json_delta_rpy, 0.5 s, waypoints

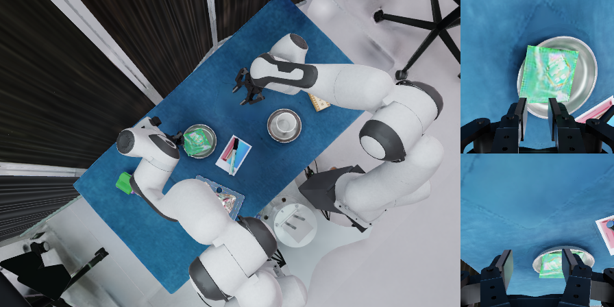R 553 -155 122, 12 61 -79, -98 20 0, 45. L 569 137 125, -15 -30 -94, -12 -94 32, 20. Camera 312 105 1496, 8 -6 -99, -67 -74 0

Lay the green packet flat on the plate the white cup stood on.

{"right": {"position": {"x": 0.4, "y": -0.6, "z": 0.5}, "rotation": {"roll": -0.2, "pitch": 0.1, "yaw": 0.0}}, "left": {"position": {"x": 2.5, "y": -0.2, "z": -2.8}, "rotation": {"roll": 0.0, "pitch": 0.4, "yaw": -0.4}}}
